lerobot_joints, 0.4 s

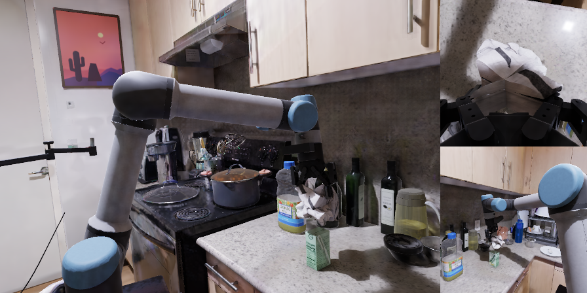R joints -192 -72 83 -101 -101 149, 620 -50 215, -5 -19 -98, -32 93 -17, 71. Camera 30 -668 473, 42 90 -11, 90 -42 -7
{"j1.pos": -192.5, "j2.pos": -72.0, "j3.pos": 82.9, "j4.pos": -100.9, "j5.pos": -101.3, "j6.pos": 149.3, "grip.pos": 83}

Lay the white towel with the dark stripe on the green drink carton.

{"j1.pos": -194.1, "j2.pos": -73.1, "j3.pos": 87.0, "j4.pos": -106.1, "j5.pos": -97.6, "j6.pos": 163.2, "grip.pos": 80}
